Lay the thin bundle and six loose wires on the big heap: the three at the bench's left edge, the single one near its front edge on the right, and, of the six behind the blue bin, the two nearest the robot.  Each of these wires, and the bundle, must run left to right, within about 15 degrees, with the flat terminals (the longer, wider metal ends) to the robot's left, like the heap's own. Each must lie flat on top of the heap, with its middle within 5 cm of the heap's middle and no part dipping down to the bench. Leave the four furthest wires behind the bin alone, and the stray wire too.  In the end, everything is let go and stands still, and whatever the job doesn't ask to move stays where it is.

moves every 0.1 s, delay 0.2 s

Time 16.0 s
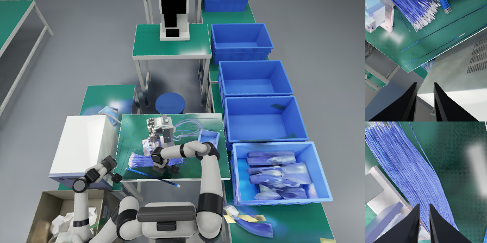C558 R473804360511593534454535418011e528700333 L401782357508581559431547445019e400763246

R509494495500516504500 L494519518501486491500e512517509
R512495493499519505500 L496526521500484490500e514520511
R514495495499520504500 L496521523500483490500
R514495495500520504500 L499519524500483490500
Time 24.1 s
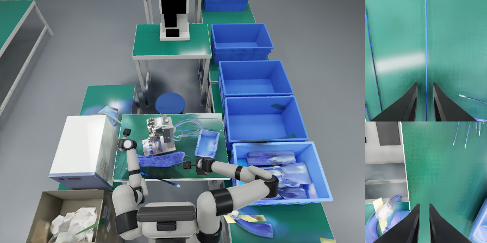C558 R527804349492600505501495600011e584705302 L409821397506595532599499484014e441776306

L501501500500500500495
L500502500500500500495
L500502500500500500495
hold
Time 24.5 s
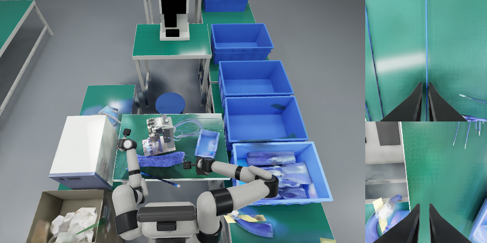C558 R527804349492600505501495600011e584705302 L409821396506595532599499484002e441776306

L500500500
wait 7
L500495500
L500490500
L491477495503500500500
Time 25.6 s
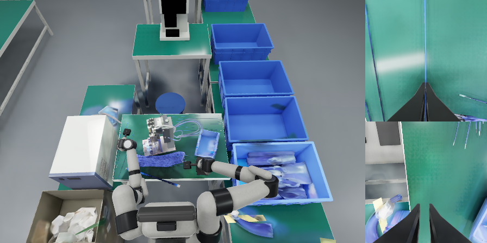C558 R527804349492600505501495600011e584705302 L409821396507595532599499484001e441776306

L480466490507500500500
L481474492505499501500
L490493495
L498501498
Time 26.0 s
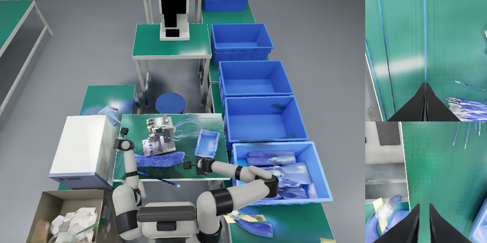C558 R527804350492600505501495600011e584705302 L405811394508593537599499483001e438777303

hold
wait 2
R494501506500506505495
R488503512500512511495
R486506514500515513495
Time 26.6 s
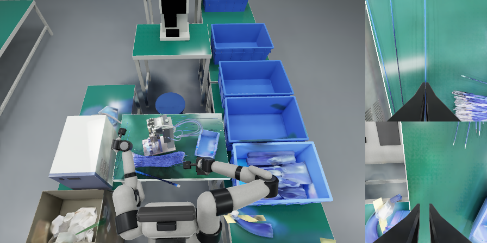C558 R525803351487599506507494600005e584707303 L405812394508593536599498483001e437777303

R489509512499515512500
R488508512500515512500
R486507514502515512500
R485507513503514512500
